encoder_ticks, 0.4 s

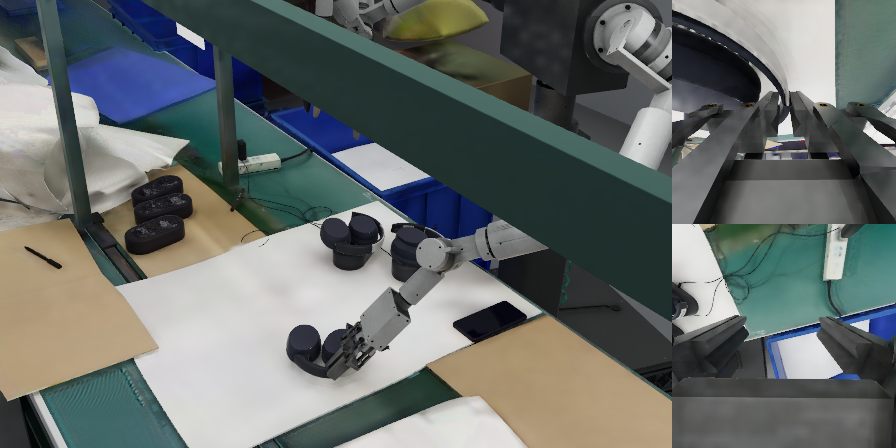R joints 131 -51 -81 -100 51 138 28, 413 -475 304, 5 1 -100, -2 -100 -1, 74. L joints 53 56 -32 -61 152 -29 -49, 661 415 53, 64 -13 -76, 20 98 0, 12. Camera 1079 1700 1188, -27 -82 -50, -95 31 0
3539,1466,1122,906,2628,3619,2366,74,2647,2680,1683,1351,3779,1713,1488,12

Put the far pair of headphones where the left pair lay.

3536,1465,1121,903,2628,3617,2367,74,2691,2617,1695,1262,3797,1712,1452,0
